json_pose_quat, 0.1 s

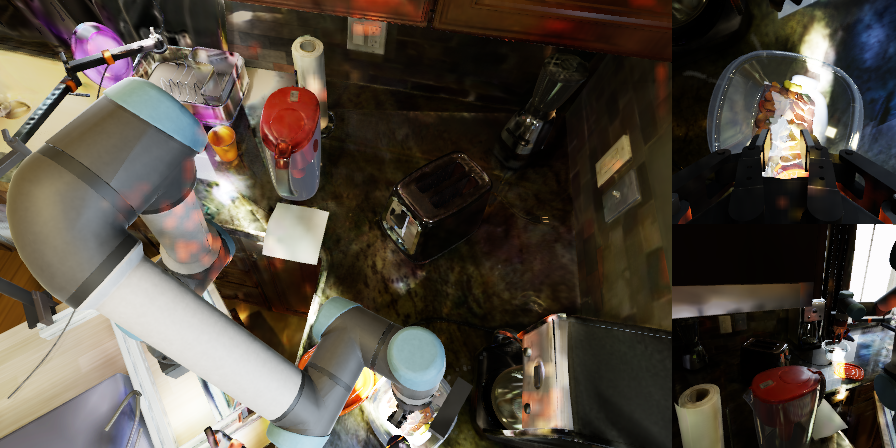R 354 -406 132, 5 -17 -98, -93 -36 1, 28. Camera 195 -385 962, 25 41 -88, 85 -53 0
{"arm": {"position": [0.354, -0.406, 0.132], "rotation": [0.054, 0.821, -0.564, 0.069], "gripper": 0.028}}

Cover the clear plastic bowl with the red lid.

{"arm": {"position": [0.341, -0.347, 0.137], "rotation": [0.019, 0.906, -0.422, 0.029]}}
